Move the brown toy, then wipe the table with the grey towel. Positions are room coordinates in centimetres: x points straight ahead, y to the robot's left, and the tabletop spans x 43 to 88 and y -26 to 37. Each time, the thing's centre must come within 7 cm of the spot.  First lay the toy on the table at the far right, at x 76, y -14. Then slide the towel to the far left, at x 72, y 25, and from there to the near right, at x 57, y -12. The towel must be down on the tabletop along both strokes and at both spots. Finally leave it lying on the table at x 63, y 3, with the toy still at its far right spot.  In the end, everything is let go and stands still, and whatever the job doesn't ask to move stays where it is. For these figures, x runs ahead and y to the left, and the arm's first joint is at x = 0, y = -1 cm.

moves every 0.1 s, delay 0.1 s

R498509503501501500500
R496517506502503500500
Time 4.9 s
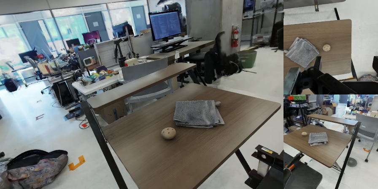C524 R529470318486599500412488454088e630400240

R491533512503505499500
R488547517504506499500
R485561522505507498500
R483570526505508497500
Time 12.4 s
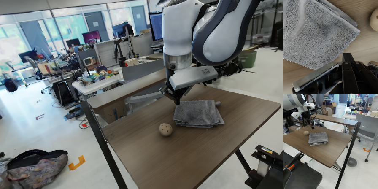C524 R522573383495596527403502476000e587434308

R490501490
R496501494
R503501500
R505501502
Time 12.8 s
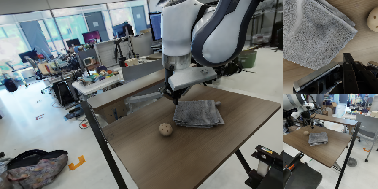C524 R519574380495596528403502475000e586434307

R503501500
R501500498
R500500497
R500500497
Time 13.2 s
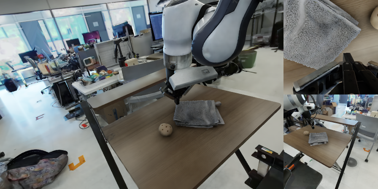C524 R520574381495596527403502477000e586434307

R499500497
R499500498
R499500498
R499499498
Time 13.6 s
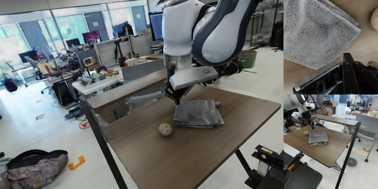C524 R520574380495596527403502476000e586434307

hold
hold
hold
hold
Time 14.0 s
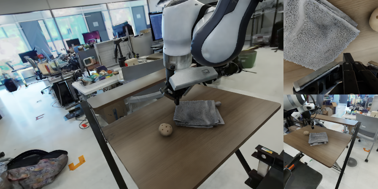C524 R519574380495596527403502475000e586434307

hold
R499500498500496500540
R498500496500492500540
R496501493499487500540
R494501492499484500540
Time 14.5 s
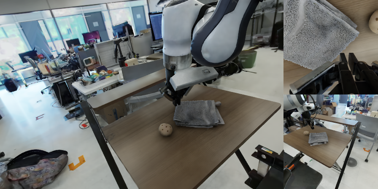C524 R519574379494596526405502470020e586434308

R493500491500480501540
R492501491500478501540
R491501490500476502540
R490502489501474502540
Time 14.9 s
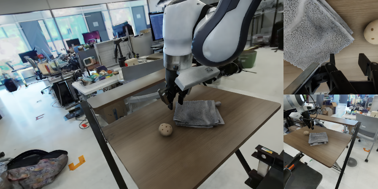C524 R517574376491597523412502453051e589434309

R488502488501473502533
R487504487501473502524
R485505485500473502516
R484506485500473502507
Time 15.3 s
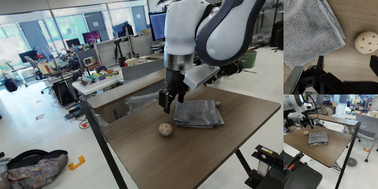C524 R514574370485597518429502429088e593435312

R483508486500474502500
R484509487501475502500
R485513489501477501500
R485515491501478501500
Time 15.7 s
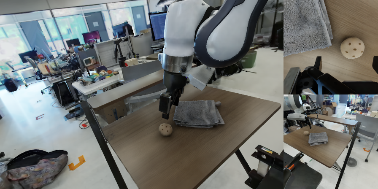C524 R509576364480597512450500414088e595437315

R485519495501481501500
R486521499501483501500
R487523505501489501500
R488524508501494501500
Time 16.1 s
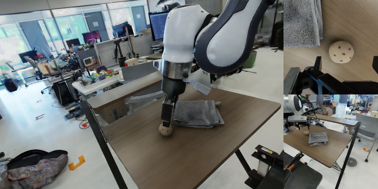C524 R507580360478597508464499407088e596440317

R489524510501497501500
R489523511
R489522511
R489520511
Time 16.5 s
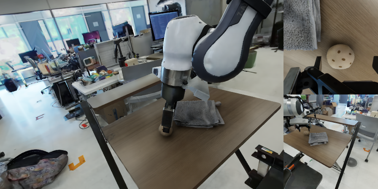C524 R506585360477597506468498405088e595445320

R489519511
R491518511503500500500
R492517512504500500500
R493516512504500500500
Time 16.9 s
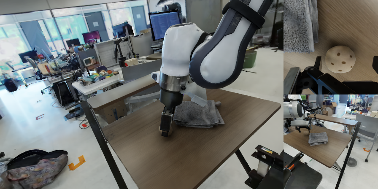C524 R504590360477597505468497405088e594450321

R494514512504500500500
R494512511504500501500
R495510511504500501500
R495508511504500501500
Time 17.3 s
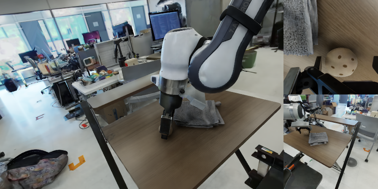C524 R503592360478597505468497405088e593451321

R495507511504500501500
R495506511503500501500
R495505508
R496504505
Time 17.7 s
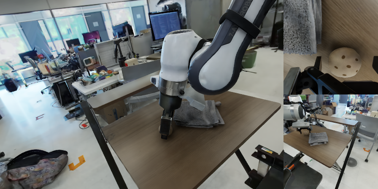C524 R503593362477597507470499405088e592453322

R498502503
hold
hold
hold
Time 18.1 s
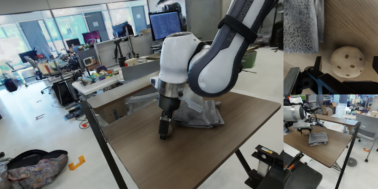C524 R502594363477597507469500405088e591454322

hold
R501499499
R501499499
R501499499
R501499499
R501499499
R501499499
R501499499
R501499499
R501499499
R501499499
R501499499
R501499499
R501499499
R501499499
R501499499500500500460
R501499499500500500460
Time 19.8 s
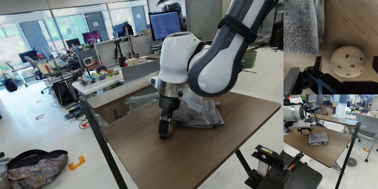C524 R502594363477597507468500405087e591454322

R501499499500500500460
R501499499500500500460
R501498499500500500460
R501498499500500500460
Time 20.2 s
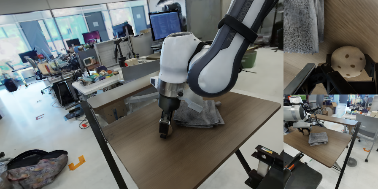C524 R502594363477597507469500405053e591454322

R501499499500501500460
R501500500500501500460
R500500500500500500460
R500500501500500500460
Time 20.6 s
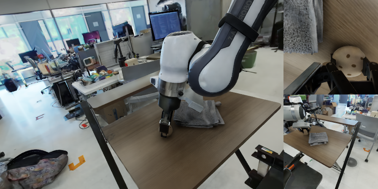C524 R502593363477597507468500405044e591453321

hold
R500494501
R500487501
R500474500
R501464499
R506454504499503499490
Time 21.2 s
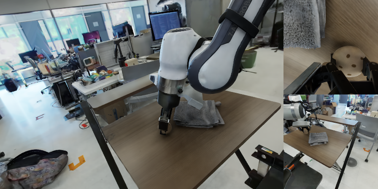C524 R502590364476597509468501405044e592451321

R513448508499506499490
R525457522498509499490
R535468533498512499490
R542483541497515499490
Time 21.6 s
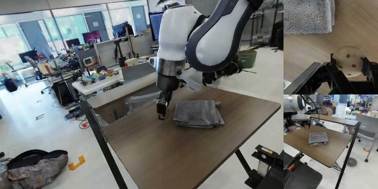C524 R506575371477597512461502408044e598442319

R543494545497516499490
R541500547497517500490
R539502549498518500490
R536502552498519500490
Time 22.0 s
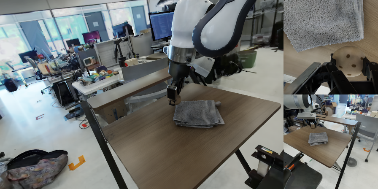C524 R519573384479597514448501415044e604440320

R534501554499520500490
R533502555498520500490
R533504556498520500490
R533506557498519500490
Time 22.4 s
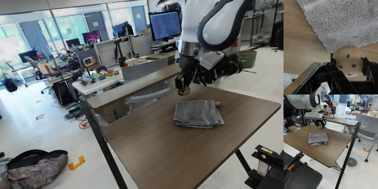C524 R532571399482597518432502427044e607440321

R533508558498518501490
R532510558498516501490
R532511558498515501490
R531520557498511501490
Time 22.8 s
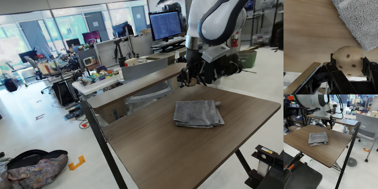C524 R546570417487597522419502442044e610444324

R529528555498508501490
R520544543498505502490
R511557532498501502490
R501561519498499502490
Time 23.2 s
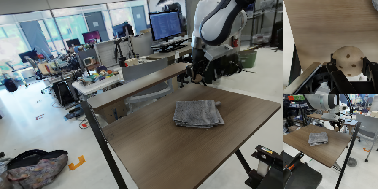C524 R556576429489597523414502449044e612453328

R496558513498498502490
R493546511
R493536511
R493524510
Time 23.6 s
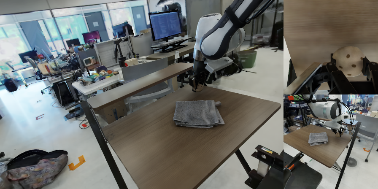C524 R556589430489597520414500450044e611463331

R494516509
R496512508
R497510507
R497510506
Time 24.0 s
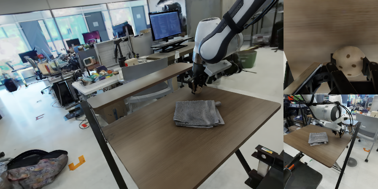C524 R555591431488597521414500449044e611466331

R497510505
R498508504
R498504503
R499501502
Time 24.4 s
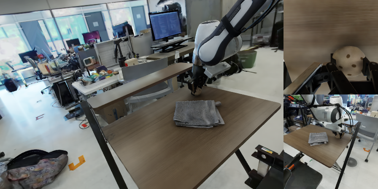C524 R555593432487597521415500448044e610469332

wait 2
R501500498
R501500498
R501500498
R501500498
R501500498
R501500498
R501500498
R501500498
R501500498
R501500498
R501500498
R501500498
R501500498
R501500498
R501500498500500500540
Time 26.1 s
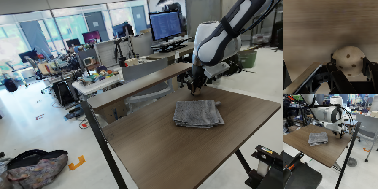C524 R554593433487597521415500448044e610470332

R501499498500500500540
R501499499500500500540
R500498500500500500538
R500496502500500500529
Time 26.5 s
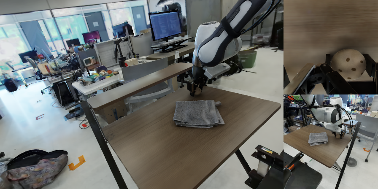C524 R555594432487597520415500448068e610470332

R500496502500500500520
R500496502500500500512
R500496502
R499498501
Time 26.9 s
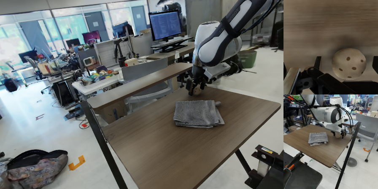C524 R555594432487597521415500448088e610469332

hold
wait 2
R501491497
R502482495
R503466488
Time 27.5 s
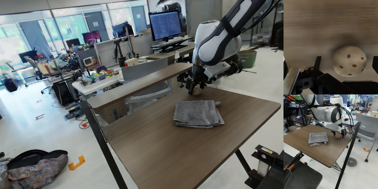C524 R555592433487597521415500448088e610467331

R504452480
R498447460496501498500
R493447442493501496500
R484461424490501495500
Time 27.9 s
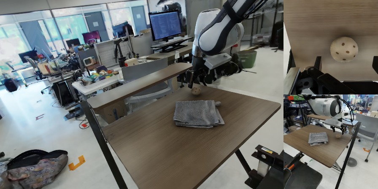C524 R554579428488597520415500447088e610456328

R478474414489501493500
R475486411489501493500
R473493413489502492500
R476495423490502493500
